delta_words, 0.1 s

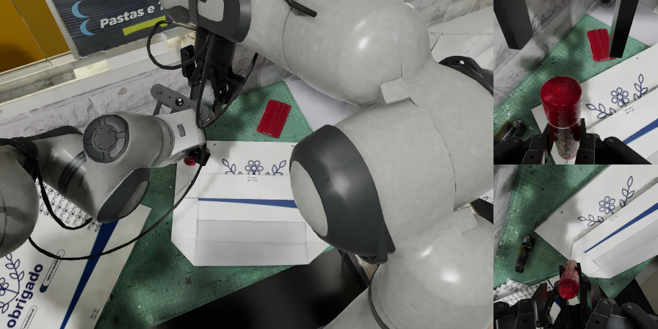R -81 766 520, -20 92 -33, 77 -6 -64, 54. L -113 863 478, 26 86 45, 86 1 -51, 30. Camera 1019, 0 89 45, 100 0 0

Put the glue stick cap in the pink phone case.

R left 8 up 6 near 2 tipnear 1 cw 1 open 1 L right 0 close 30
